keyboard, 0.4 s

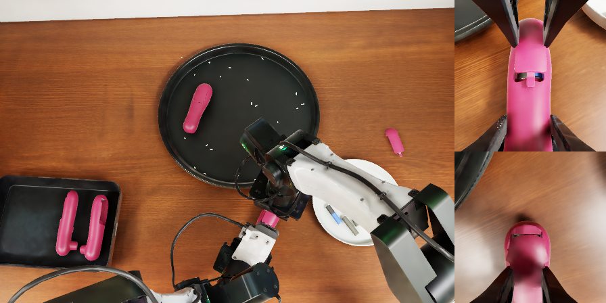R 65 874 226, -9 99 -9, 88 3 -46, 21. L 30 893 163, 34 63 70, 89 3 -46, 31. Camera 925, -3 93 37, 100 3 0

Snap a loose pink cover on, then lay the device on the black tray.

R> a3 f1 s1 k1 j1 x12 L> x13
